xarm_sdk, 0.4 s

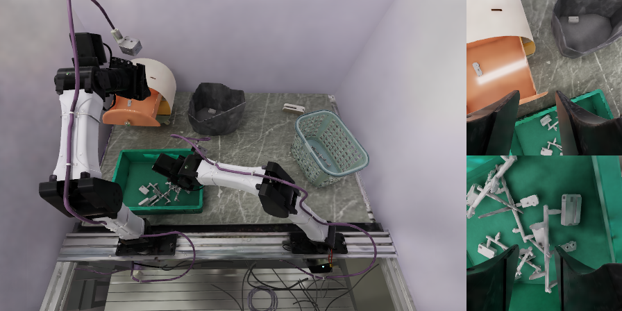R 228 202 74, 52 18 -83, -28 -89 -37, 45. L 417 302 348, 76 -28 -59, -33 -94 1, 45. Camera -125 37 852, 51 -4 -86, -1 -100 4
right.set_servo_cartesian([227.8, 201.7, 74.3, -156.0, -24.3, -28.0])
right.set_gripper_position(414)
left.set_servo_cartesian([416.5, 302.2, 347.7, 178.9, -54.0, -18.7])
left.set_gripper_position(418)

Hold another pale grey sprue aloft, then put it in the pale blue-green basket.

right.set_servo_cartesian([230.8, 199.4, 53.0, -158.4, -24.3, -25.8])
right.set_gripper_position(423)
left.set_servo_cartesian([416.5, 302.2, 347.8, 179.0, -54.0, -18.7])
left.set_gripper_position(420)
